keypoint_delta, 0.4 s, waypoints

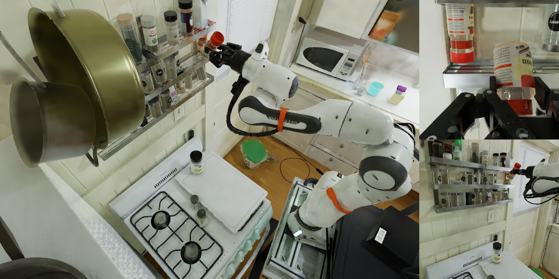R 7 421 792, -76 -6 65, -65 1 -76, 46. Camera 1165, 0 77 63, 100 0 0

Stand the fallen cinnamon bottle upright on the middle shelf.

R453530537475502469526499531
